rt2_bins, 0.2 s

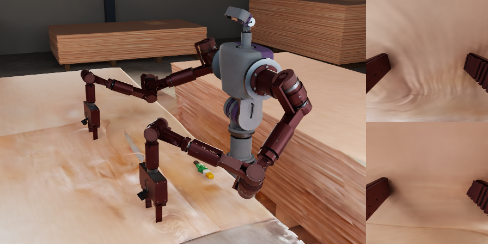R 631 -421 16, 1 -1 -100, 8 -100 1, 92. L 543 392 14, 0 -1 -100, 8 -100 1, 92. Camera 894 1679 837, -32 -88 -34, -94 34 0

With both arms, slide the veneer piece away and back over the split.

0 130 128 128 128 128 127 0 129 128 128 128 128 128 0
